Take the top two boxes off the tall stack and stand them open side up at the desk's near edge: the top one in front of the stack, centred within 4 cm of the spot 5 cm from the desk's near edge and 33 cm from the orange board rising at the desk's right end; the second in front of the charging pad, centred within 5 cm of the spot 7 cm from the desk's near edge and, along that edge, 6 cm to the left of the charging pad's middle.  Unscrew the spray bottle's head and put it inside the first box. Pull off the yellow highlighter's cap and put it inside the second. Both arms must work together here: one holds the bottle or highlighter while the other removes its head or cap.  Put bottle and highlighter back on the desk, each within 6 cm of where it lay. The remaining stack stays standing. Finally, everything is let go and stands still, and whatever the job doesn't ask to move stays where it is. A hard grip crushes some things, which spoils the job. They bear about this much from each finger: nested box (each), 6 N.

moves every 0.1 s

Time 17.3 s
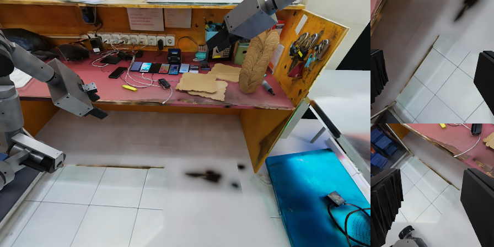C545 R522548389434566535568533566048e621501311 L424590360518588543553528420072e386588316 E500545

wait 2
B505500497
B510499495
B515498494
B518498494
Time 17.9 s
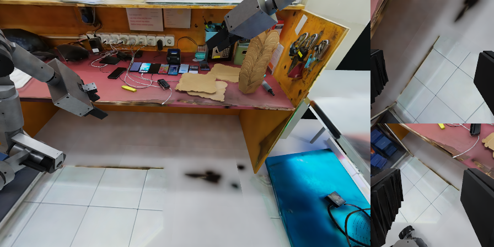C546 R527555390434566535568533566048e626508312 L429597361518588543553528420072e392596317 E500545

B519497494
B519497493
B519497493
B519497493
